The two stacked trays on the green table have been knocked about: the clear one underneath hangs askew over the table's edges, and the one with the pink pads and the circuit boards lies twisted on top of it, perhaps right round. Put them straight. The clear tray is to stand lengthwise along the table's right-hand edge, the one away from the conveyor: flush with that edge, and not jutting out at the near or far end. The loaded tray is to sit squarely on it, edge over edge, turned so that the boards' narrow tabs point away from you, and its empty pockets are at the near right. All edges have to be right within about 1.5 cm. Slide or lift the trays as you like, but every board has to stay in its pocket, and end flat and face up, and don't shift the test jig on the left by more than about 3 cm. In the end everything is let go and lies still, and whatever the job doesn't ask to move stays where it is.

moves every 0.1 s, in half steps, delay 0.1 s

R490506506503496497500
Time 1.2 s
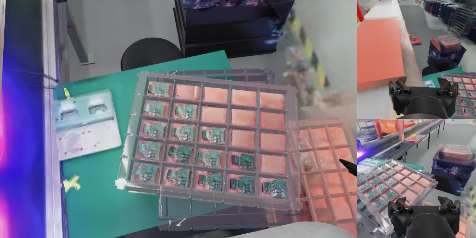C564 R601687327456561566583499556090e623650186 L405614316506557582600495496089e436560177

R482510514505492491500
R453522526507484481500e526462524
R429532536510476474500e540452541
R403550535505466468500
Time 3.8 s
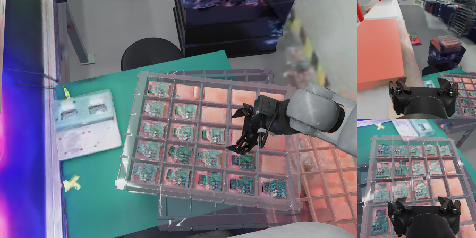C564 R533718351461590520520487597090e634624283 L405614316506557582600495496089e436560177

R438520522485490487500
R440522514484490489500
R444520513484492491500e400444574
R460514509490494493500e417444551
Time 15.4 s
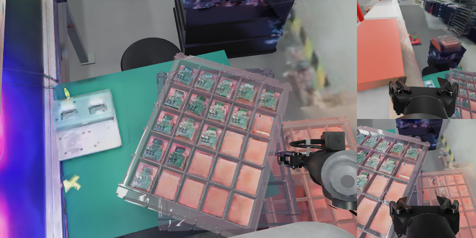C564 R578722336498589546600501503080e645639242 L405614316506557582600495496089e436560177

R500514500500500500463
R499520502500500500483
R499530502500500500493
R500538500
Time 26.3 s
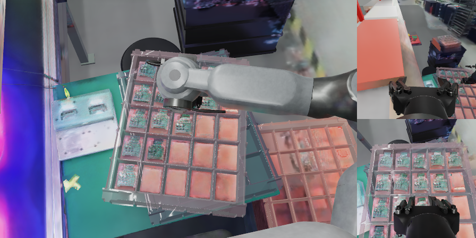C564 R503718373503594534599501489038e586628324 L405614316506557582600495496089e436560177

hold
hold
hold
R500502500500500500540
R499506502500500500540
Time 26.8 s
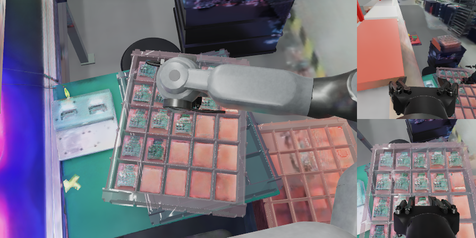C564 R503718373503594534599501490044e585629324 L405614316506557582600495496089e436560177

R499514502500500500538
R500522500501500498519
R500534500499500498509e495532503
R498540499e495538503
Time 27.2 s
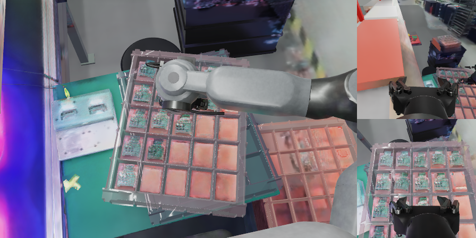C564 R503721373503594534599501490086e585630325 L405614316506557582600495496089e436560177

R499546498
R501544498
R502542499
R504540499
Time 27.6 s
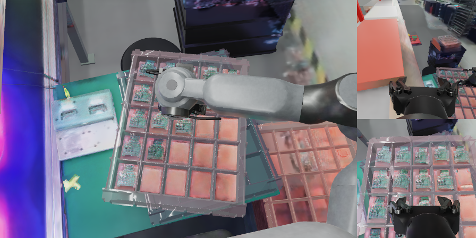C564 R502728373503594533599501490088e584635325 L405614316506557582600495496089e436560177

R504528499
R504518499
R502508501e502516499
R502506501e502514499
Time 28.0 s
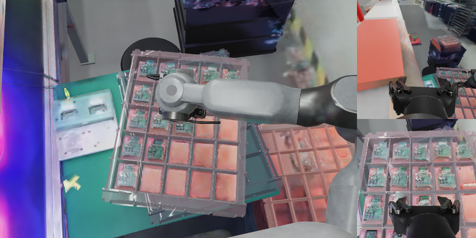C564 R502732372503594533599501490088e584637325 L405614316506557582600495496089e436560177

R502504501
R503502503
R503502503
R503502503
R504502501
hold
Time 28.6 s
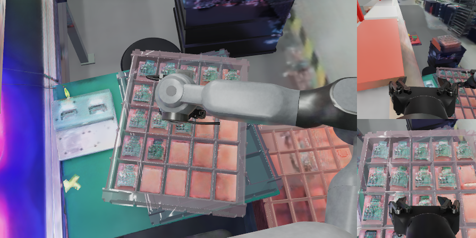C564 R502733372503594533599500490088e584639325 L405614316506557582600495496089e436560177

hold
hold
hold
R500500500500500500460
R500500500500500500460
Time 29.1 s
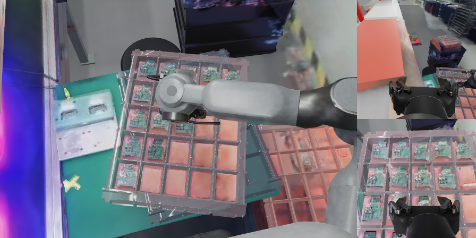C564 R503733373503594533599500490083e584639325 L405614316506557582600495496089e436560177

R500500500500500500460
R498500499500500500460
R498500499500500500460
R498500499500500500460
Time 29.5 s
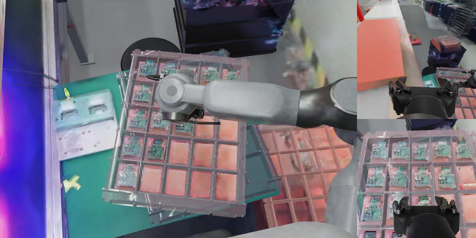C564 R503733373503594533599500490074e584639325 L405614316506557582600495496089e436560177

R500492500
R500482500
R500472500
R497464503
R496472507
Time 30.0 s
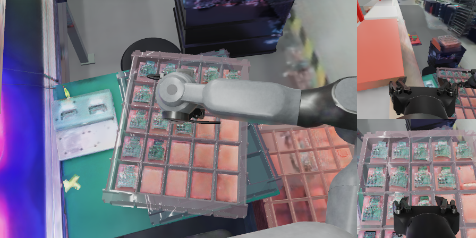C564 R503731372504595532599500490074e584638325 L405614316506557582600495496089e436560177

R496482507
R498490506
R498490506
R499492504
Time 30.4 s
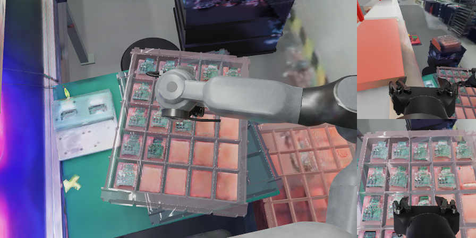C564 R503729372503594533599500490074e584637325 L405614316506557582600495496089e436560177

R499496502
hold
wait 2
R502500501502498501490
R504500499500494500490
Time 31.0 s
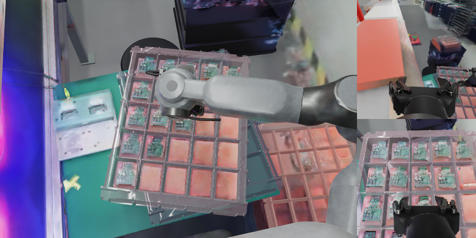C564 R503728372503594533599500490074e585637325 L405614316506557582600495496089e436560177

R510500503500484500490
R513500506500478500490
R521502508500474500490
R523504508500470500490
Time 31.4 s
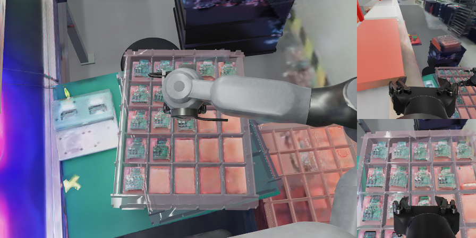C564 R504728373498594533600501503074e588636323 L405614316506557582600495496089e436560177

R525506507500472500490
R523508507500476500490
R518510503500484500490
R512510501500488500490
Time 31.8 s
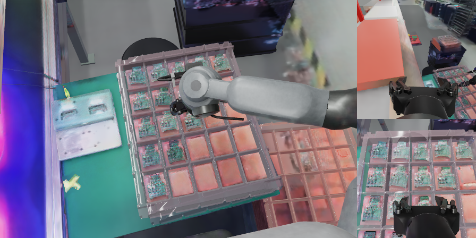C564 R507729374492594532598501522074e595636321 L405614316506557582600495496089e436560177

R506516500500492500490
R504522499
R505524497
R505520497
